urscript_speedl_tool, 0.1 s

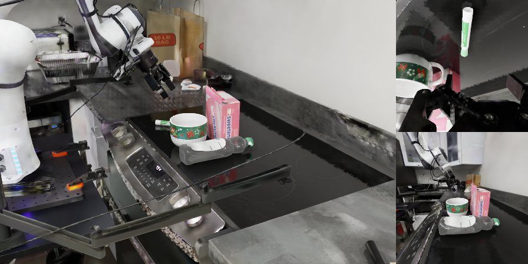R -97 465 1440, 58 80 -11, 21 -2 98, 88. Camera 584, 0 39 92, 100 0 0

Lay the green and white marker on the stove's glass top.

speedl(in_tool([0.008, -0.001, 0.007, 0.00, 0.00, 0.00]), a=5)
rq_move(0)
